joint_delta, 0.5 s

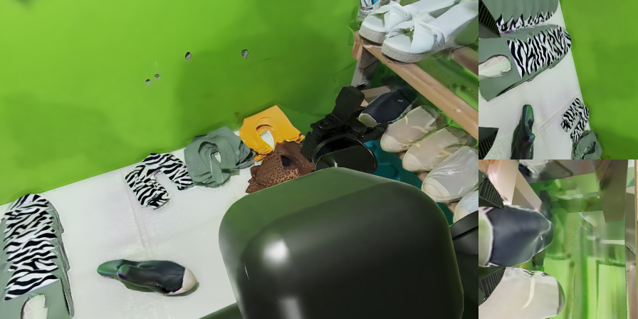R joints -15 -9 -4 -106 -26 31 -81, 480 -500 146, 25 -94 -24, -97 -25 0, 63. L joints 49 29 84 -148 49 62 -53, 264 428 225, 74 -34 -58, -41 -91 2, 94. Camera -21 105 805, 59 -25 -77, -39 -92 0

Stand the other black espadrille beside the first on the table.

R475529537522523491473458
